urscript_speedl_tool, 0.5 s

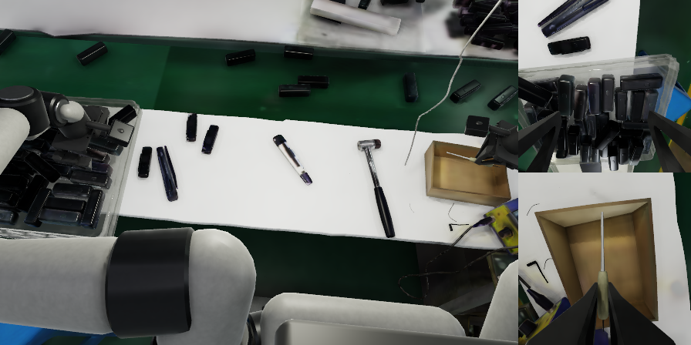R 534 757 412, -21 98 8, 37 0 93, 10. L -362 677 394, -5 100 1, -14 0 -99, 89. Camera 878, 0 90 45, 100 0 0

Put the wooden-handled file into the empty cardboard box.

speedl(in_tool([-0.066, 0.043, 0.096, -0.04, -0.05, 0.12]), a=5) # right
rq_move(254) # right
speedl(in_tool([0.000, 0.000, 0.000, 0.00, 0.00, 0.00]), a=5) # left
rq_move(3) # left
